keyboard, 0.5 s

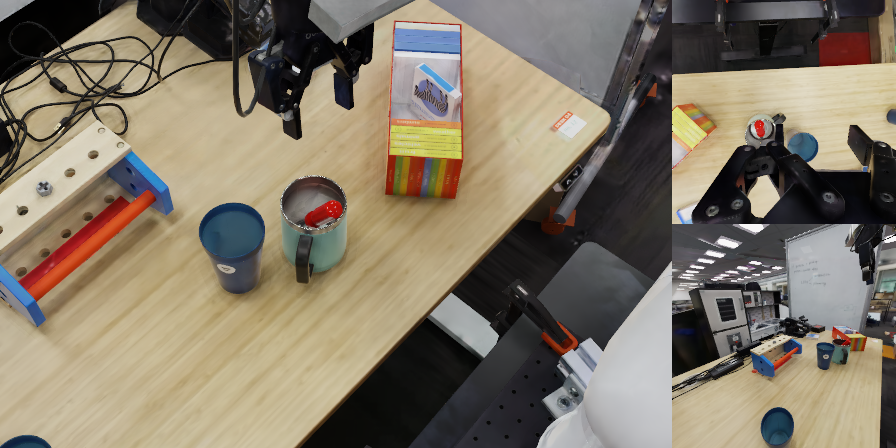R -9 712 592, 6 96 -27, -73 -14 -67, 67. Camera 1101, 1 84 54, 100 -1 0

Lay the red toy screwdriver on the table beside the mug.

> a29 f99 w57 i1 q5 l5 x33
